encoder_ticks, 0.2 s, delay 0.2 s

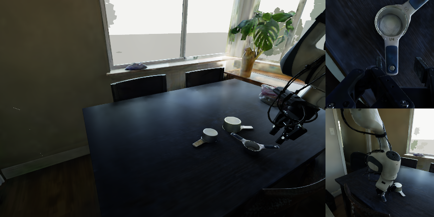R joints -26 28 6 -137 64 160 44, 444 -144 80, 22 29 -93, 79 -61 -1, 54. Camera 195 499 475, 79 -42 -46, -47 -88 0
1748,2372,2116,488,2780,3870,2550,54

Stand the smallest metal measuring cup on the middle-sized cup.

1757,2381,2125,486,2805,3898,2549,53
